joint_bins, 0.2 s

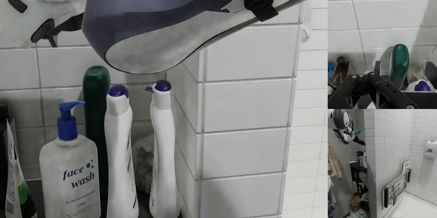R joints 13 28 19 -84 -70 132 -93, 781 283 297, 77 -27 -57, -34 -94 -1, 70. Camera 112 444 459, 85 -37 -37, -40 -92 0

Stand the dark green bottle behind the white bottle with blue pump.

128 125 129 125 128 127 129 201
